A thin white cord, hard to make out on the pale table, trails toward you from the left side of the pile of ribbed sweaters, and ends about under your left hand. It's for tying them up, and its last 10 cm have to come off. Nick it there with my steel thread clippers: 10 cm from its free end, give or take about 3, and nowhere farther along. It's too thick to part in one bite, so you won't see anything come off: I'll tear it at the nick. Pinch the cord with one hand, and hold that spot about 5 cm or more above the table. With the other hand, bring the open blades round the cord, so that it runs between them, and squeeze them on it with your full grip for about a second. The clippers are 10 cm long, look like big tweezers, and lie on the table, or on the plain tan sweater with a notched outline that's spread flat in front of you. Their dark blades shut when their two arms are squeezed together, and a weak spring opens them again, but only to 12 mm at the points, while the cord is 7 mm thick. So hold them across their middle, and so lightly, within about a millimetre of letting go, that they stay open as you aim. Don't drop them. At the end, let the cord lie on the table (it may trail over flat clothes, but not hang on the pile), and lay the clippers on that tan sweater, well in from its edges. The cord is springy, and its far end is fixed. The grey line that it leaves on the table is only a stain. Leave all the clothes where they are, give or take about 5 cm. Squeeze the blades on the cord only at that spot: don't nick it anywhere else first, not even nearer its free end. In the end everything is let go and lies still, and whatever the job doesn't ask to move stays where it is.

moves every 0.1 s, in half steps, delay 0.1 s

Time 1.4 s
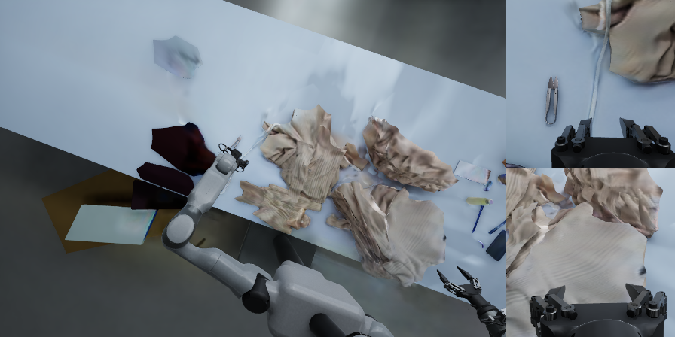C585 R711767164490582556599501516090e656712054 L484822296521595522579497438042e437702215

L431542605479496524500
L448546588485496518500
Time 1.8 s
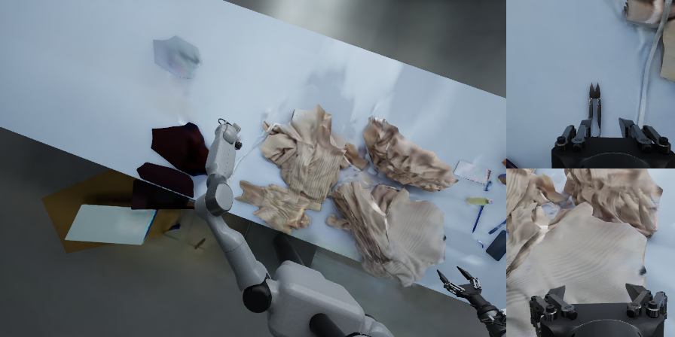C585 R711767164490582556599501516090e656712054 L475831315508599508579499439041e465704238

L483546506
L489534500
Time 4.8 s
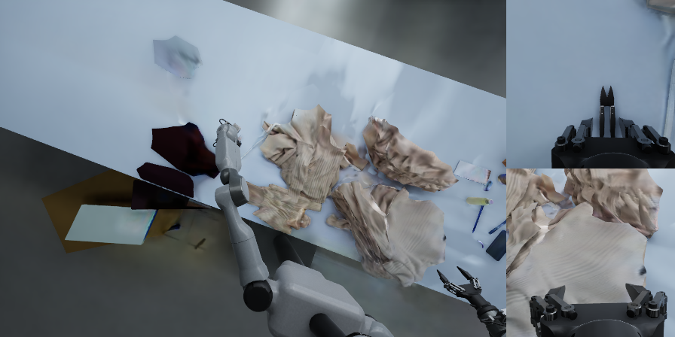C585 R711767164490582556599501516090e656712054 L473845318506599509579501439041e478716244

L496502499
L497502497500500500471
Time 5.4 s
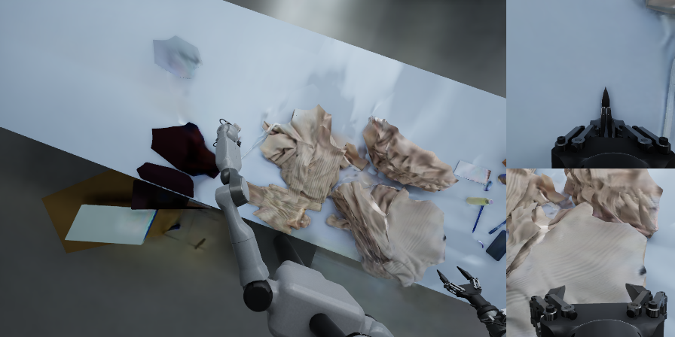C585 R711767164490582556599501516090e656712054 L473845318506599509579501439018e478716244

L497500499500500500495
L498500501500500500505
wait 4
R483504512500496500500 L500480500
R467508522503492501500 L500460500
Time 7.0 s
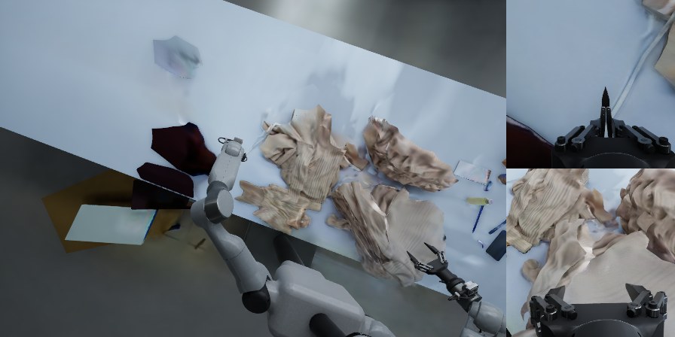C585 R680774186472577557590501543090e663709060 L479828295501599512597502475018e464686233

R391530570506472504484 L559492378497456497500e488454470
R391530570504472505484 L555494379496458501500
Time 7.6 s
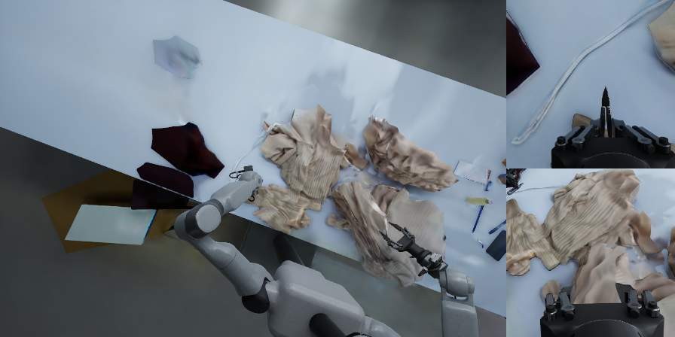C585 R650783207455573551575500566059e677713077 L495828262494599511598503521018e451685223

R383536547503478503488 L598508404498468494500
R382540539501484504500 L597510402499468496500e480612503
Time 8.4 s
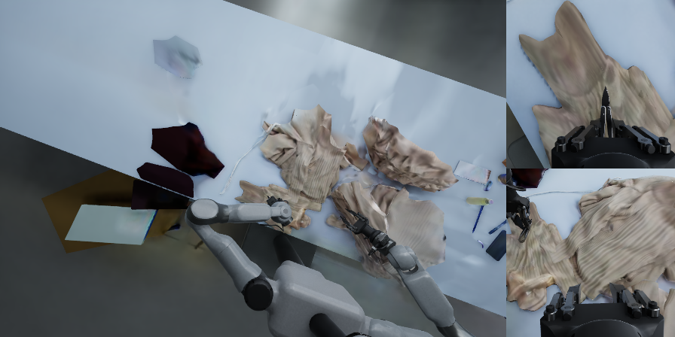C585 R607799221451573549569498572044e688721106 L526835229493599509578500562018e447724227

R401538494496498501500 L501542496e506534498
R418530495 L499532496e503528497
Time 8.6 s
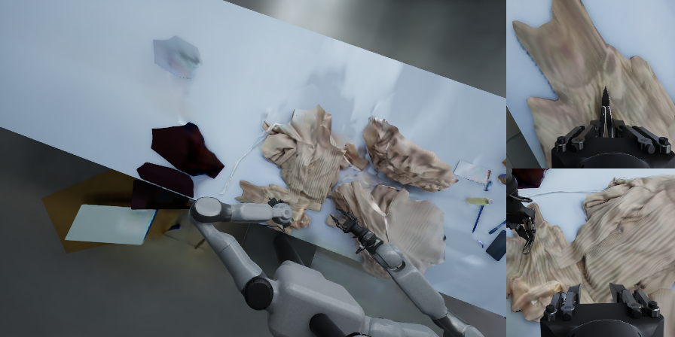C585 R598803221452573549570498571044e689724114 L528839227493599508578500563018e449727228

R441520495 L501514497
R460514495498500501500 L503504501
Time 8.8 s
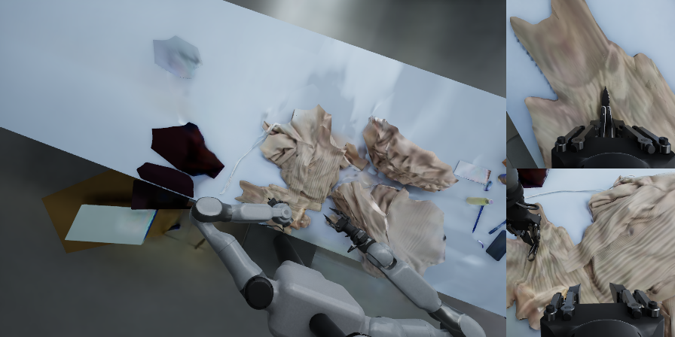C585 R591805221452573548570499572044e689727120 L527842227493599508578501563018e449730228

R480508496
R487502494e500496513
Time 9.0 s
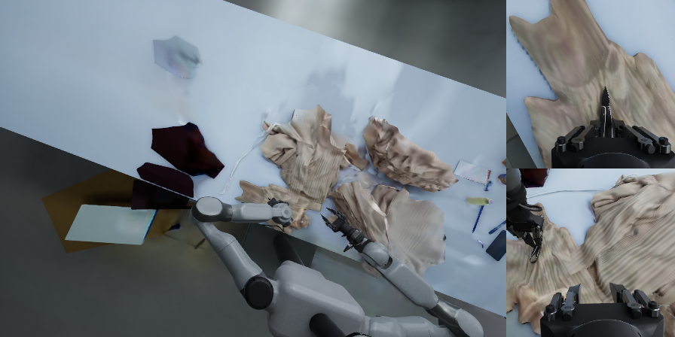C585 R588807221452573548570499571044e689729123 L527842227493599508578501563018e449730228

R497502497e502492506
hold
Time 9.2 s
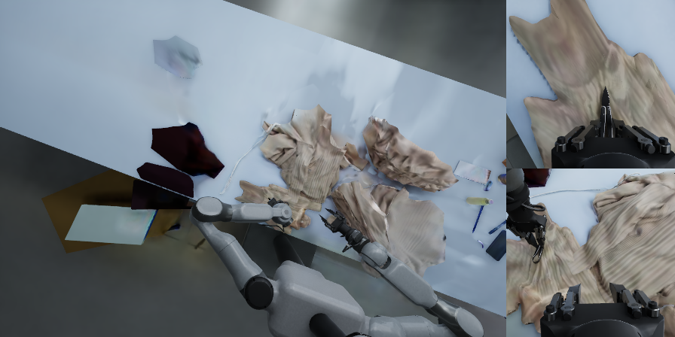C585 R587807220452573548570500571044e689729124 L527842227493599508578501563018e449730228

hold
hold
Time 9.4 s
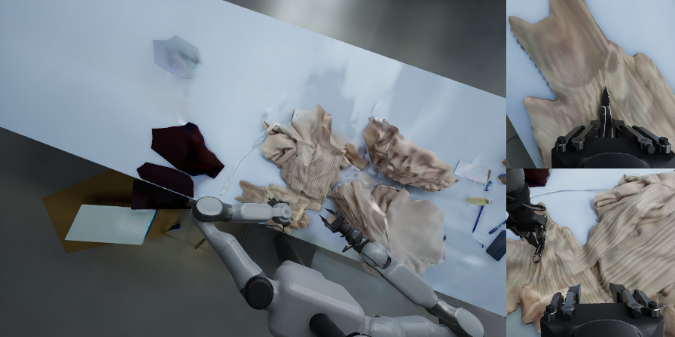C585 R587807220452574548570499571044e689728124 L528842227493599508578501563018e449730228

L500500500500500500519
L500500500500500500519
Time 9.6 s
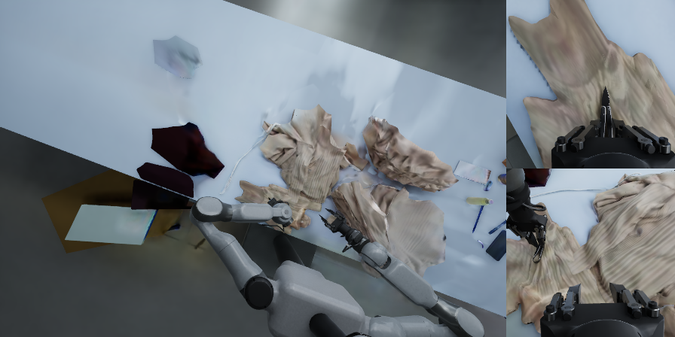C585 R587807220452574548570499571044e689728124 L528842227493599508578501563020e449730228

L500500500500500500514
hold
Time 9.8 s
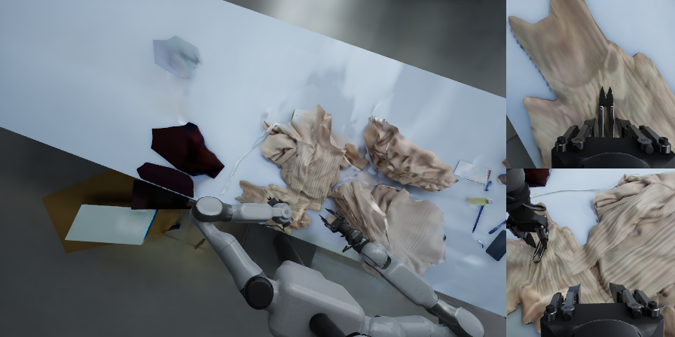C585 R587807221452573548570499571044e689728124 L528842227493599508578501563034e449730228

hold
hold
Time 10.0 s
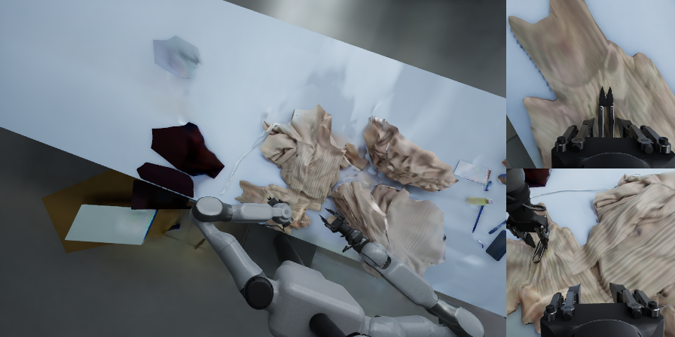C585 R587807221452573548570499571044e689728124 L528842227493599508578501563035e449730228

hold
L500482500
L500462500
R485504501 L496440501
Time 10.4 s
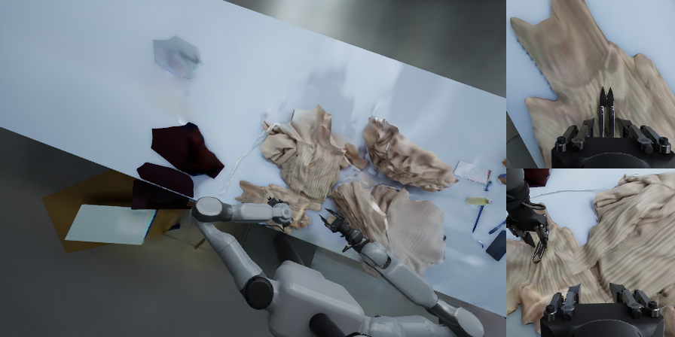C585 R587807221452573548570499571044e689728124 L527840227492599508578501563035e449729227

R472508499 L490430501
R449518494498500501500e494510557 L458450513508518499500
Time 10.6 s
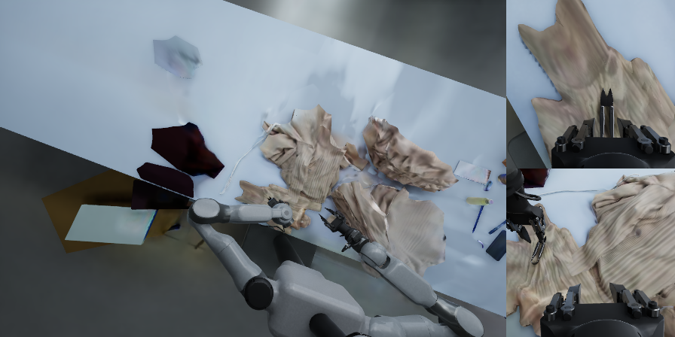C585 R586807221452573549571499571044e689729126 L526834227492599508578501563035e446726226

R436524493498502501500e490516575 L428472523517536500500
R420524494500500500500 L400492518518540504500
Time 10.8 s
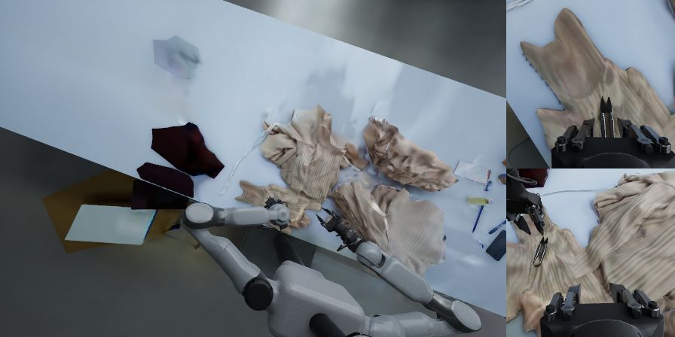C585 R582809221453574549572499570044e689731131 L522830230494599514583498555035e441722220

R408526492498500501500 L398500518520542504500
R401530488496500501500 L394504518520540504500
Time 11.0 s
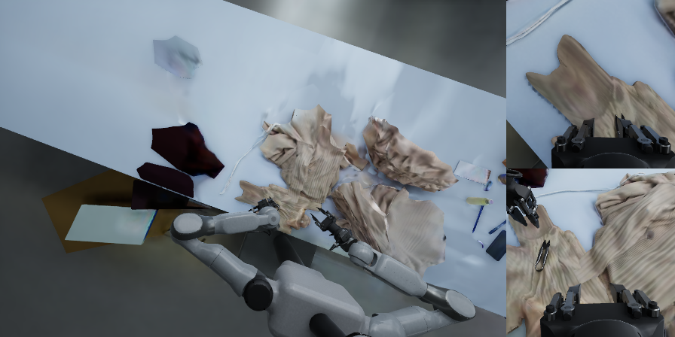C585 R575812222455574550573498568044e687734140 L511829234495597523591495541035e431720209

R401532490498502501500e452546610 L394504518518540504500
R402530492e443540611 L395504520518540504500
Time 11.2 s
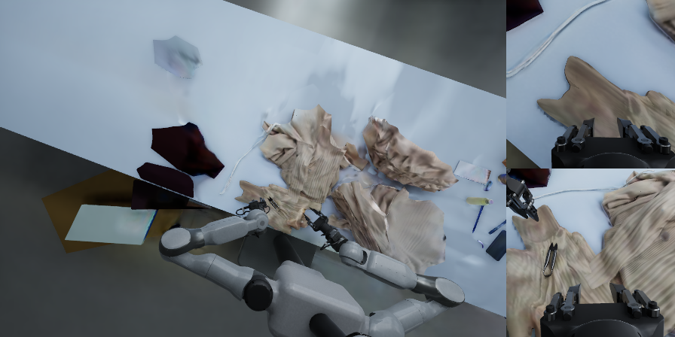C585 R566815221456574550574499567044e683739149 L501829236499595531597493525035e423718194

R406530491498500501500 L395506522518540504500
R407530494 L388508520518538504500e479500330
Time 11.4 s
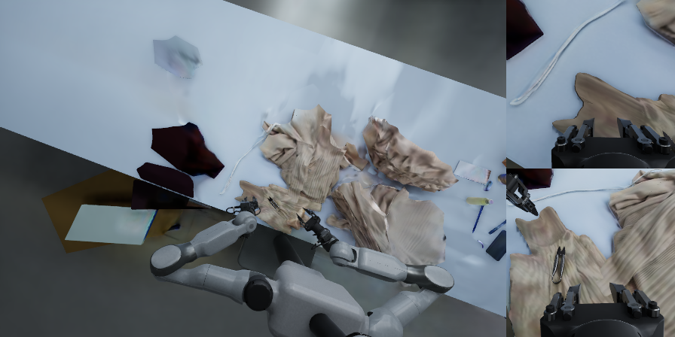C585 R558818221456574551575499566044e677744159 L491829239504592538599493508035e418716178

R402532492498502501500e420552585 L386506525520538504500e492502344
R405530495e415544583 L388508526520536502500
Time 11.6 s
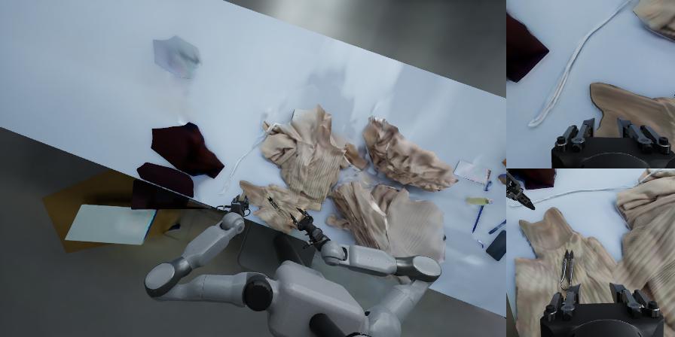C585 R550821221457574552576499565044e670749167 L481830242509589544599494491035e416715162

R404532493498500501500 L385508528520538504500
R424540501 L397514527517532507500
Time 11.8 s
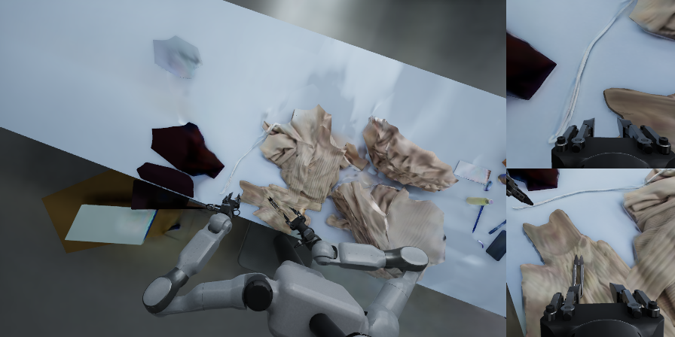C585 R541824221458575552577499564044e662753175 L471830245517586549597495475035e416714151

R439546508 L412520528515526505500e503512478
R464546517 L456532530507514502500e499532503
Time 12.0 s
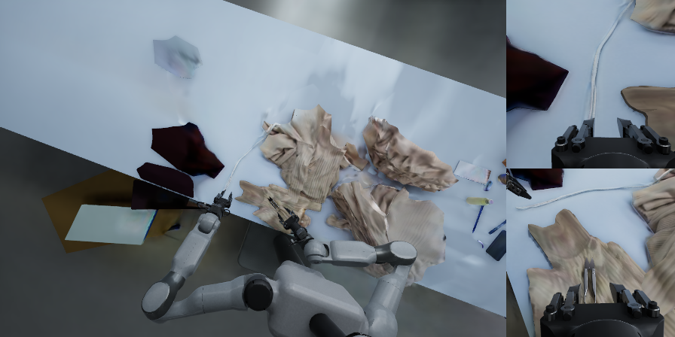C585 R534828222458575552577500564044e656758178 L462831248521583552593499464035e417713148

R476544517e472512516 L481542530
R488532513e481504513 L506534523
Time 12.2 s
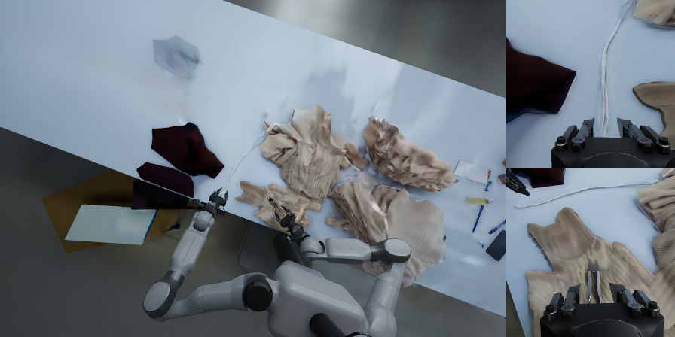C585 R531832224458575551577500564044e652760180 L458835251522582553592500460035e416716149

R493522509 L505526513
R496510506 L500514506
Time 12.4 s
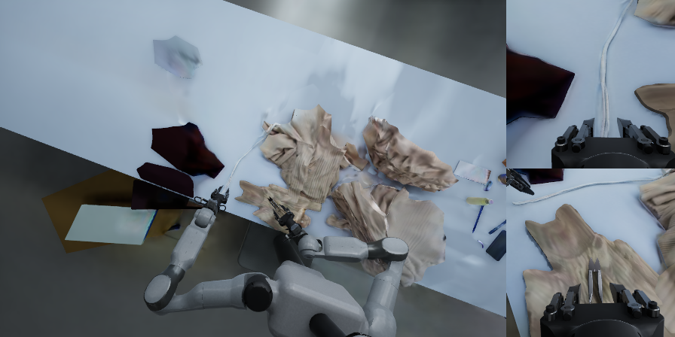C585 R530835225458575551577500564044e651760181 L459838253523582553592500460035e416717153

R498504501 L501504502
hold
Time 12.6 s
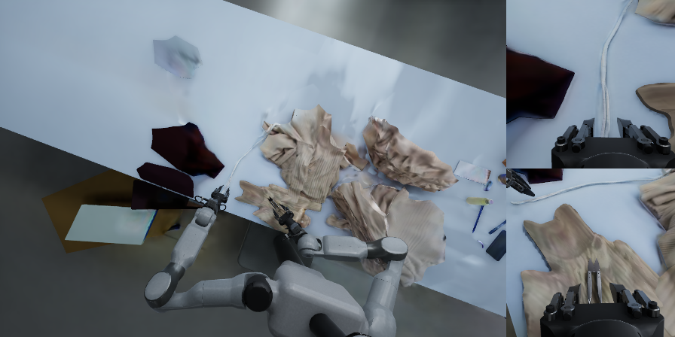C585 R530836225458575551577500564044e650760181 L459839254523582553592500460035e416718155

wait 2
R498504501 L503504501
R497504503 L503506503
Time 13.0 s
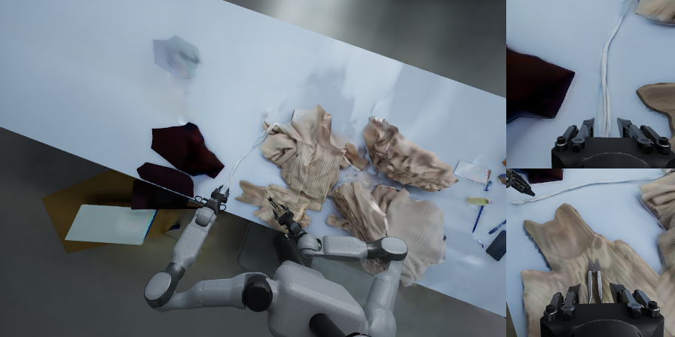C585 R529836225458575551577500564044e650760181 L459839254522582553592500461035e416718155

R498504505500502500500 L504508505
R496504506 L502508506
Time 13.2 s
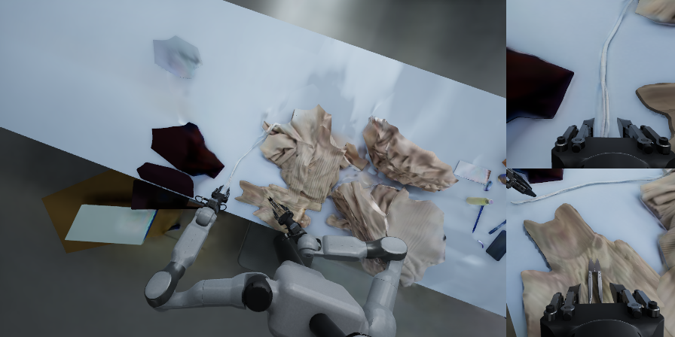C585 R529836225458575551577500564044e650760182 L460840254523582553592500461035e416718156

R496506506 L503508503500502500500
R498506505 L503506503
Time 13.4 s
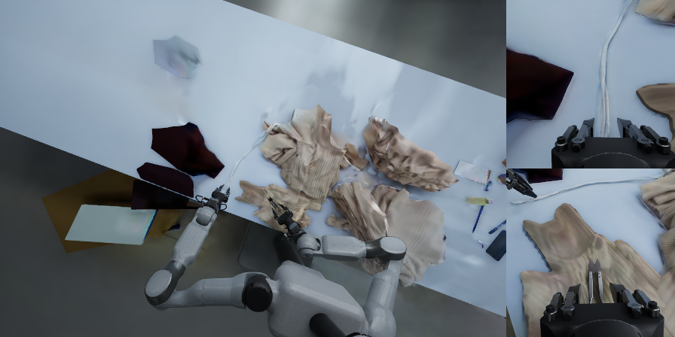C585 R529837226458575552577500563044e649761182 L460840254523582553592500460035e416718157

R498504505 L503508503
R498504505 L504508505
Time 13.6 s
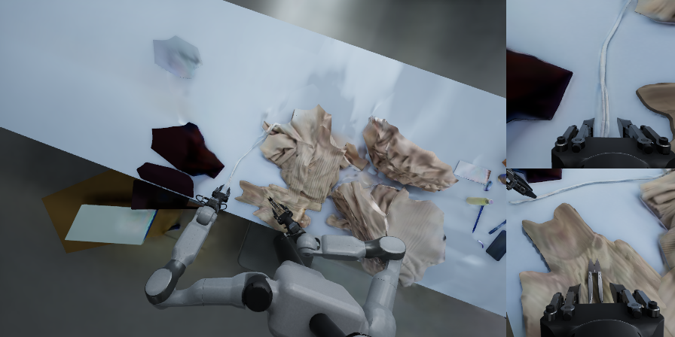C585 R529837226458575552578500563044e649761182 L460841255523582553592500460035e416718158

R499506503 L504508505
R499506503 L504508505
